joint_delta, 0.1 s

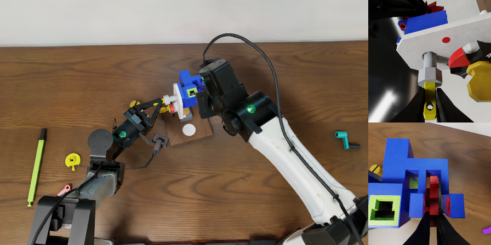R joints 33 98 96 -50 10 15, 398 -35 265, 60 17 -78, 26 -97 -1, 7. L joints -7 91 30 68 40 96, 385 100 250, 69 -72 10, 21 7 -98, 11. Camera 50 42 932, 38 -1 -93, -3 -100 0

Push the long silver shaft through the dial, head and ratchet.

R500503505496500500493 L490498505489490506489
